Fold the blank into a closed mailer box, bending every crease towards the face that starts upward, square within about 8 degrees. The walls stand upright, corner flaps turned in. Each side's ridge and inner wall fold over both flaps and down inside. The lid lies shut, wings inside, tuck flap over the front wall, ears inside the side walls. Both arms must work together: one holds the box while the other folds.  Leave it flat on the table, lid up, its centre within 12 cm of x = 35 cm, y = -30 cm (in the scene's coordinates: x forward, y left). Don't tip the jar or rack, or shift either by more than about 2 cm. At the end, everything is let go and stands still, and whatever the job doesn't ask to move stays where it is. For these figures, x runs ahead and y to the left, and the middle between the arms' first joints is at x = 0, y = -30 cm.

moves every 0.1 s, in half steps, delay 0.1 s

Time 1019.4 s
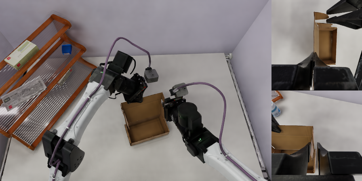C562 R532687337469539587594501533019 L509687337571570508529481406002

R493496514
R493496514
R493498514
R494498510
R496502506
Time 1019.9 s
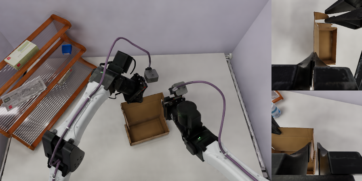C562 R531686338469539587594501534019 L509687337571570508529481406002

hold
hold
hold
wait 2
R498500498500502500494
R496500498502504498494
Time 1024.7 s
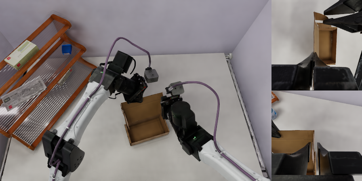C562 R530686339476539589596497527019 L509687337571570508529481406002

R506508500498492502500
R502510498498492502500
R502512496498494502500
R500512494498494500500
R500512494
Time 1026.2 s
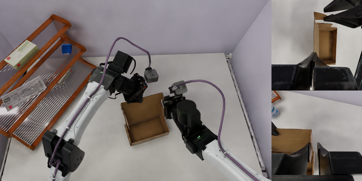C562 R532686339471539587595499532019 L509687337571570508529481406002

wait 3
R498504498
R496502496
R494502494
R494500494
R499496484
R503490472
R506486462
R506480456
R508484456
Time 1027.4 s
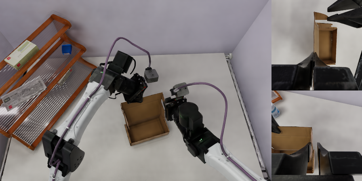C562 R532684337470537588594500533019 L509687337571570508529481406002

R512494455
R519526445494500496500
R525552435494498496500
R521556443494498498500
R518550447498498500500
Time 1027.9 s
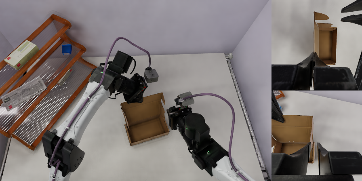C562 R536686327469538587594499534019 L509687337571570508529481406002

R512536451504496502500
R508528456506496502500
R506530458508494504500
R501526468508494504500
R503532468508496504500
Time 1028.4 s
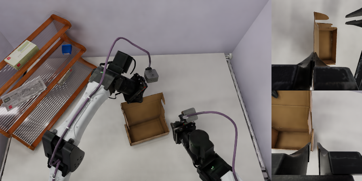C562 R541696317468539586593499536019 L509687337571570508529481406002

R497518478506496502500
R493510482508496504500
R495506486508496504500
R497510484506496502500
R499510486
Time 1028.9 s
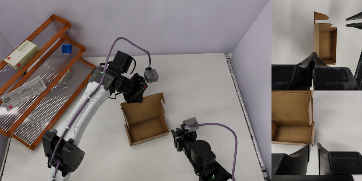C562 R542702312465536587593499537019 L509687337571570508529481406002

R495506488
R495508488
R497510488
R499510488504498500500
R498506492
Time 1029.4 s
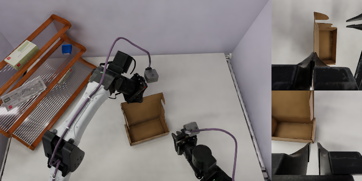C562 R542704310464535586592499539019 L509687337571570508529481406002

R496502496
R496496500
R496496500
R496498500
hold
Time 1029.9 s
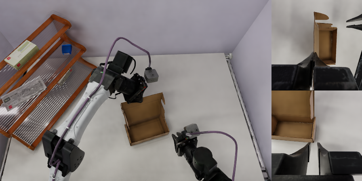C562 R542705309463534587592499539019 L509687337571570508529481406002

hold
hold
L502498496504500500500
L502498490506500502500
L503496486510498502500
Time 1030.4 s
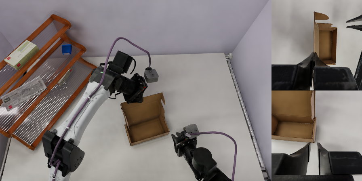C562 R542705309463533587592499539019 L509687337571570508529481406002

L501490480512498505500
L503488480512498507500
L503486484514496507500
L503486488514496505500
L503484488514496505500
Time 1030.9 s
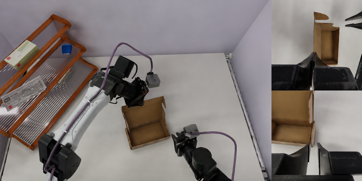C562 R542705309464534587592498539019 L509688334570571509528485405002

L502482492514496503500
L504482492514496503500
L502482490514496503500
L502482492512494503500
L502482490512494503500
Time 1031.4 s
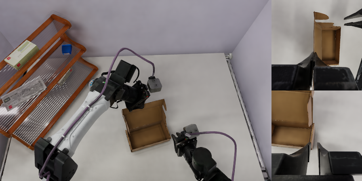C562 R542705309464534587592498539019 L510688331569571512528489405002

L504482490512494501500
L502482492512496501500
L504482492512496501500
L504482492512496501500
L502482494512494501500
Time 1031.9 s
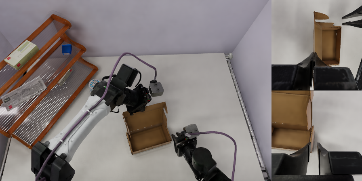C562 R542705309464534587592498539019 L511688328568572513528491404002

L504484490514494501500
L504484490516494503500
L504484492516494503500
L504486492516496503500
L502486494516494503500
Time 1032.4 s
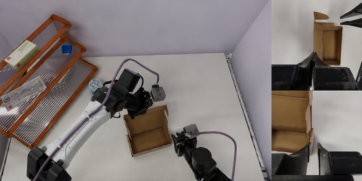C562 R542705309464534587592498539019 L512687325567572516528496404002

L500486496516494501500
L500486498514494501500
L500486504510494500500
L500488508508494500500
L498488508508494500500
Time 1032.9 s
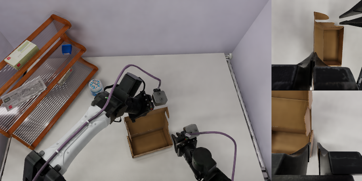C562 R542705309464534587592498539019 L512687323567572519528500404002

L498486508508494500500
L498488508508496500500
L500486506506496498500
L500488506
L502492502
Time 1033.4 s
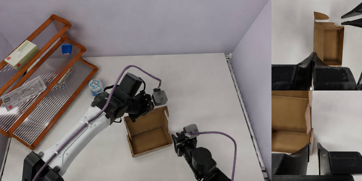C562 R542705309464534587592498539019 L512687324566572523530503405002

L502496502
hold
hold
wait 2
R504502490494490504494
R511504480490480508494
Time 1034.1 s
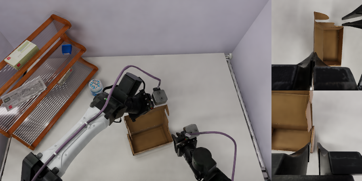C562 R542705309463534587592499539019 L512686324566571524531504405002

R517508473486472509490
R520514465481466511494
R510530452476458509493
R507542442472452507495
R491548444471450511495
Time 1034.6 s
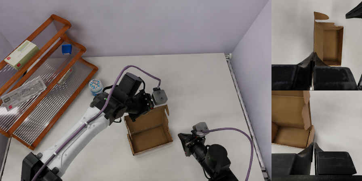C562 R547703307452534581587507549002 L512686324566571524531504405002

R476548447471448515500
R464546452473448519500
R464546456473450521500
R466530464481454523504
R469516473487456525500
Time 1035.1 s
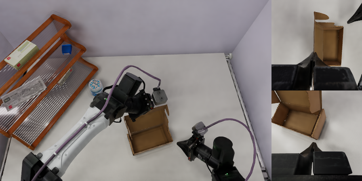C562 R546713301432544559572526565000 L512686324566571524531504405002

R467504484495462524500
R468504491497468520500
R470504493499476516500
R478498495503482512500
R480496495504486510500
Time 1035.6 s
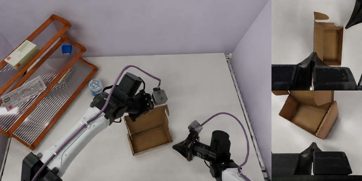C562 R542718299420541543558539572000 L512686324566571524531504405002

R480496495502486510500
R480502493500486510500
R480506493496488510500
R482508491496488510500
R484502491498490508500
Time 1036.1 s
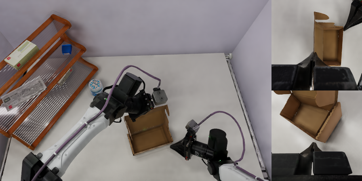C562 R540720299416539539553540575000 L512685324566571524530503405002

R488496491498492508500
R490492490498494508500
R492494490498494506500
R493496488496494506500
R493496488494494506500
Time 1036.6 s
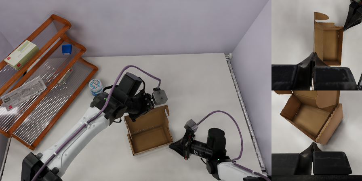C562 R539720300415537538551540576000 L512685324566571524530503405002

R495498488494496506500
R496500490494496504500
R498502492
R498504494
R500504496
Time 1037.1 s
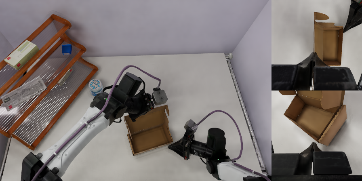C562 R538719299413535535548542577000 L512685324566571524530503405002

R502504496
R502504498
hold
hold
hold
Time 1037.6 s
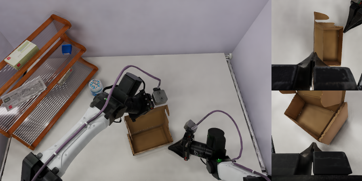C562 R538720298413536534548543576000 L512685324566571524530503405002

hold
R498500508
R495500512
R495500514
R495500516
R493498520
R493498518
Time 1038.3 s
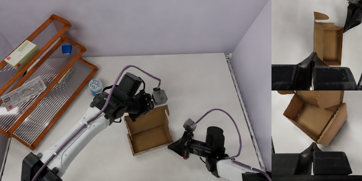C562 R538720299413537533548545576000 L512685324566571524530503405002

R493496522506502500500
R495494524508504498500
R497494524508504498500
R495494528508504498500
R497496530508504498500
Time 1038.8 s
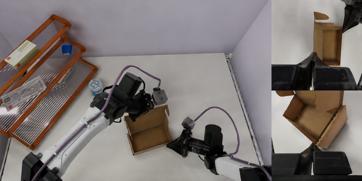C562 R537720301413536532547546576000 L512685324566571524530503405002

R497496528506504498500
R497496530508504498500
R497494530508504498500
R497496528508504498500
R495496528508504496500
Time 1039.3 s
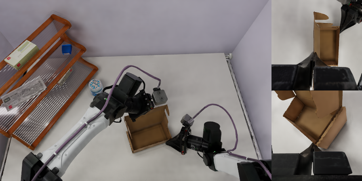C562 R536721304412536532547546576000 L512685324566571524530503405002

R495496530508504496500
R497496528506506496500
R497496530506506498500
R499498530506506498500
R497498530508506496500
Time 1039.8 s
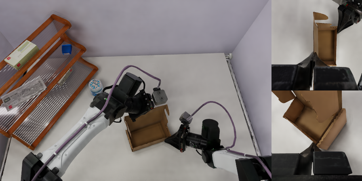C562 R535720306412536532546546576000 L512685324566571524530503405002

R497496532508506496500
R496494534510506496500
R498494534510506496500
R499496530508506496500
R501496522508506498500
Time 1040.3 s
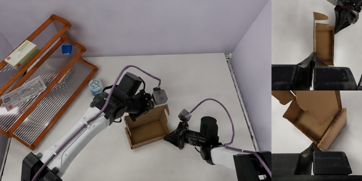C562 R534721309412536532547546576000 L512685324567571524530504405002

R501496518508504498500
R501498516508504498500
R501498514508504496500
R501498514506504496500
R502498510504504498500
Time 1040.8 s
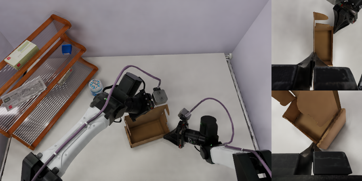C562 R534721310413536533547545576000 L512685324567571524530504405002

R502496508
R502496504
hold
hold
hold
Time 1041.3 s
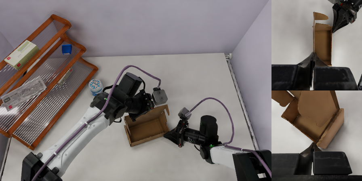C562 R534720311414536535549543576000 L512685324566571524530503405002

L500502494502500502500
L503502488506500502500
L503504484510500504500
L503506480512500505500
L500500500500500500500
L500500500500500500500
L498496508
L498496506
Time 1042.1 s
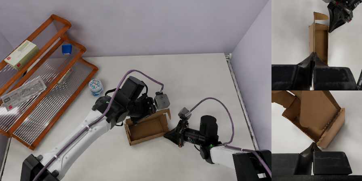C562 R534720311414536535549543576000 L514686321566571522528504404002

L498496504
L500496504
L500496500510498500500
L500498494518498503500
L500498494520498503500
L498496492526496505500
L496486496532496505500
